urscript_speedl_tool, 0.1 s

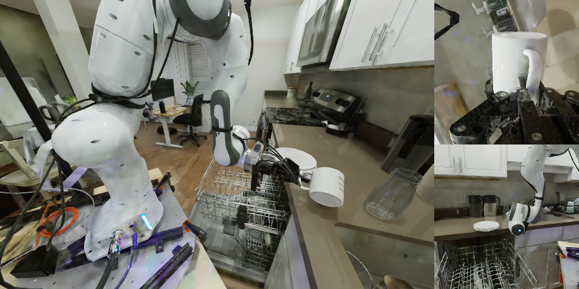R 316 325 378, 86 5 -50, 15 93 35, 14. Camera 404, 0 45 89, 100 0 0

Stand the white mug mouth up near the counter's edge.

speedl(in_tool([-0.010, 0.028, 0.035, 0.03, -0.03, 1.89]), a=5)
rq_move(255)
